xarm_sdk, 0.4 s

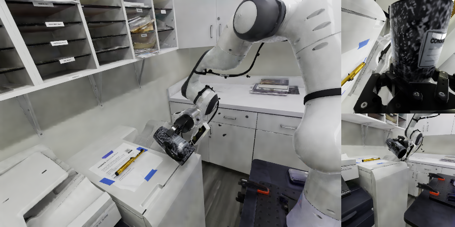R 493 -26 135, 16 99 -2, -52 10 85, 79. Camera 174 403 518, 48 -75 -45, -87 -48 -12
arm.set_servo_cartesian([493.1, -26.4, 135.3, 91.0, 31.9, 171.4])
arm.set_gripper_position(771)

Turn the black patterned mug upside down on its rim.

arm.set_servo_cartesian([495.9, -28.2, 138.9, 87.7, 86.4, 169.1])
arm.set_gripper_position(384)
